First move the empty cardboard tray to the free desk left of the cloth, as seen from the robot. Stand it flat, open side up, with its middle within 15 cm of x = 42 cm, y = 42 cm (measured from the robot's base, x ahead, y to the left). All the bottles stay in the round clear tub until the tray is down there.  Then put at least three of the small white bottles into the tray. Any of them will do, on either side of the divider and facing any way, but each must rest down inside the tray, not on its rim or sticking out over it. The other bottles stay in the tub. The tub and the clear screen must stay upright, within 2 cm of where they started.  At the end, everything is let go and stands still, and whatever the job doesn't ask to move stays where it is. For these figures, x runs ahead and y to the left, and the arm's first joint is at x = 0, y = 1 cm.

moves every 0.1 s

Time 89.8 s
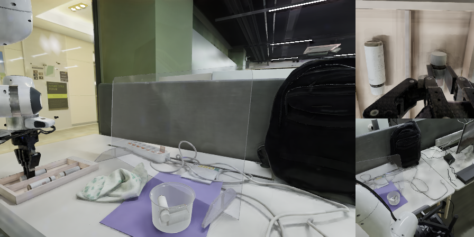C508 R363579399500600500411500545021e406430331

R502499498
R501499498
hold
hold
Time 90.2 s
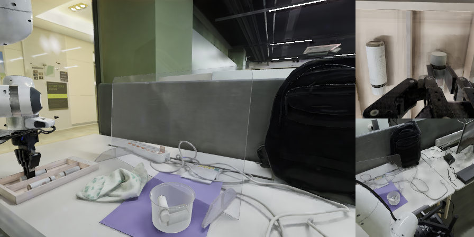C508 R364579399501600499411501545021e406430331

hold
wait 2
R500494500500500500520
R500490500500500500520
R501480499500500500520
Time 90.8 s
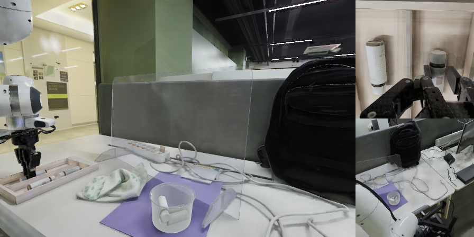C508 R364578399501600500411501545034e406429330

R501470498500500500512
R504457494
R507447490
R514437483
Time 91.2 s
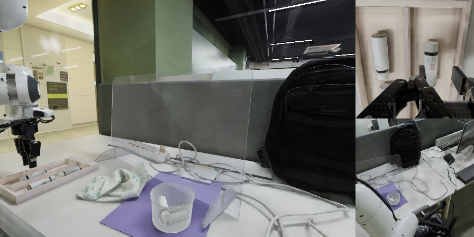C508 R364568401502600500412502547041e407424325

R520432478
R523434475
R523439473
R520450474
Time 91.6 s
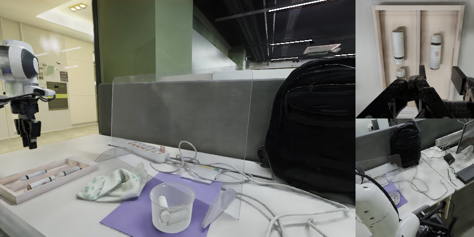C508 R368549398502600500412501547041e409413313

R518459476
R513475481
R509487485
R506496488499498502500
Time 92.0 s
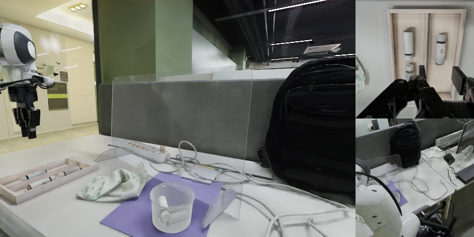C508 R371541394502600500412502547041e410408305

R504500490499498502500
R503501492499498502500
R503500495
R502498498
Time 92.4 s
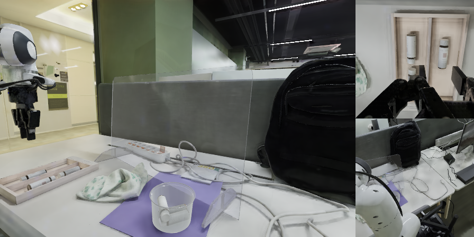C508 R372542392501600498411502546041e410408304

R500498500
R499498501
R498499502
R498501502
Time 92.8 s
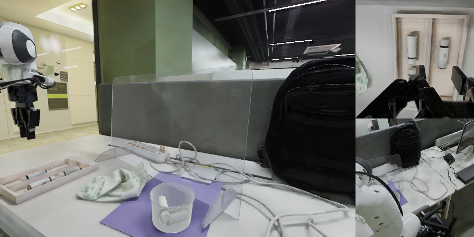C508 R372541392501600499411501545041e410407303

R499501502
R499502502
R499502502
R500501501
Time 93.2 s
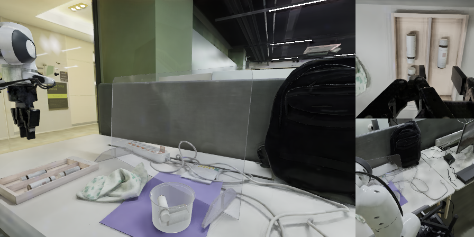C508 R372541392501600499411501545041e410407303

hold
hold
hold
hold
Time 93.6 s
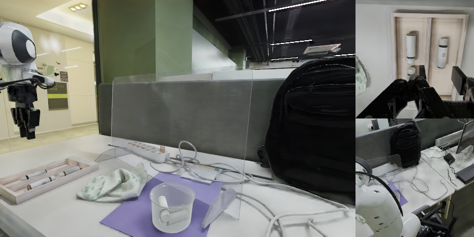C508 R372541392501600499411501545041e410407303

hold
hold
hold
hold
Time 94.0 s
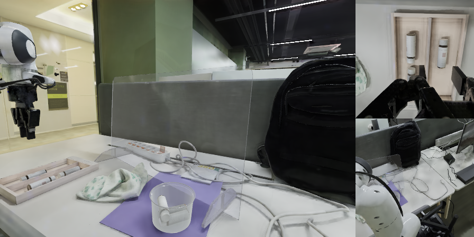C508 R372541392501600499411501545041e410407303

hold
hold
hold
hold
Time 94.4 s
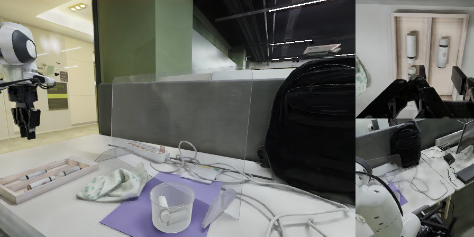C508 R372541392501600499411501545041e410407303

done
